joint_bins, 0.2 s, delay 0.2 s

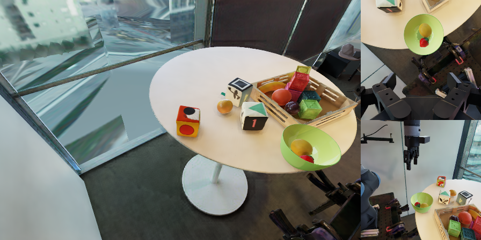R joints -203 -118 117 -88 -89 17, 320 13 308, -2 2 -100, -65 -76 -1, 85. Camera 320 451 501, 58 -38 -72, -55 -84 0

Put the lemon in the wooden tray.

130 134 139 105 123 116 255
